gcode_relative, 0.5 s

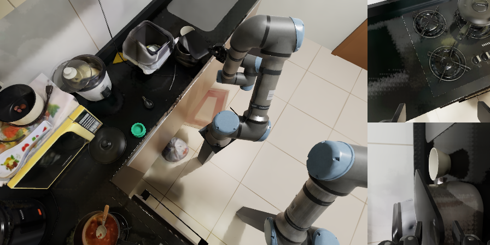R -257 -732 110, 35 -90 -26, -9 24 -97, 40. L 374 354 403, 46 -4 -89, -1 -100 5, 88. Camera 335 -164 1072, -19 -27 -94, -82 57 0

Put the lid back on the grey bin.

T1 G91 G1 X-0.6 Y0.4 Z2.8 A0.0 B0.0 C0.0 S0.1
